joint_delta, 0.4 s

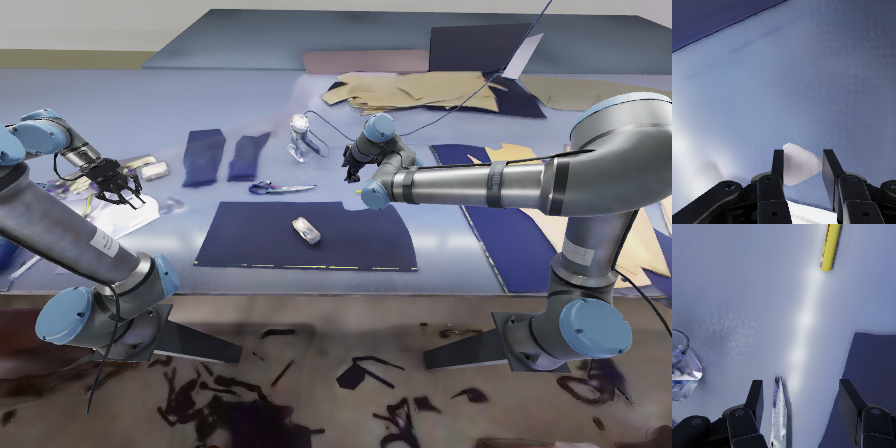R joints -31 -121 -88 -35 78 131, 554 -42 164, 40 26 -88, -88 -18 -45, 52. L joints -51 -95 -113 -85 83 158, 398 712 137, -22 -33 -92, -88 48 3, 28. Camera -112 -14 770, 57 1 -82, 2 -100 1

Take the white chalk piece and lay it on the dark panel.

R563498434721425436501 L396447585327400457472
